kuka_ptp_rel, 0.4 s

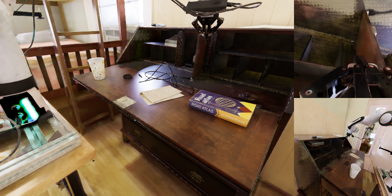R joints -14 30 -21 -88 35 132 -62, 688 -355 204, 40 5 -91, -20 98 -4, 0. Camera -31 -639 268, 65 60 -46, 68 -74 -1

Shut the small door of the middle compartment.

PTP_REL {A1 5.62, A2 -4.94, A3 0.27, A4 -9.10, A5 0.79, A6 8.22, A7 4.17}
